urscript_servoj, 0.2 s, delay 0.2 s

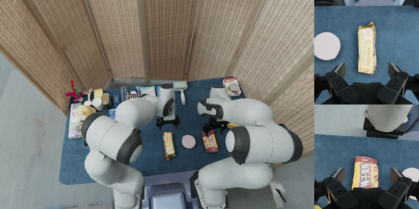R joints 16 -10 -22 -155 -9 114 127, 257 -296 145, -52 -4 -85, -15 99 4, 85. L joints -20 0 -14 -142 -15 125 106, 306 -9 152, -34 -3 -94, -8 100 0, 80. Camera -147 45 1253, 50 1 -87, -3 -100 -3
servoj([0.2780, -0.1773, -0.3889, -2.7025, -0.1656, 1.9896, 2.2216]) # right
rq_move(1) # right
servoj([-0.3519, 0.0013, -0.2487, -2.4736, -0.2638, 2.1809, 1.8586]) # left
rq_move(15) # left

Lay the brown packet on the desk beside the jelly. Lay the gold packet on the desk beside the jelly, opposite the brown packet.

servoj([0.2919, -0.1651, -0.3767, -2.6849, -0.1853, 1.9739, 2.2624]) # right
rq_move(0) # right
servoj([-0.3480, 0.0020, -0.2571, -2.4820, -0.2644, 2.1897, 1.8558]) # left
